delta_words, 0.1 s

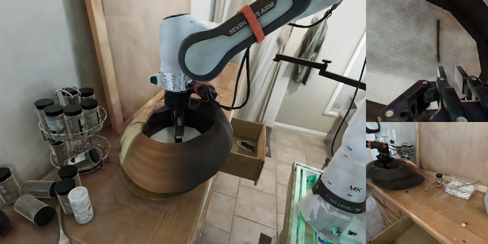R 10 392 527, 8 99 -7, 11 -8 -99, 20. Camera 789, 3 53 85, 100 -6 0

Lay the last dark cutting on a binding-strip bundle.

R down 3 tipaway 0 open 1
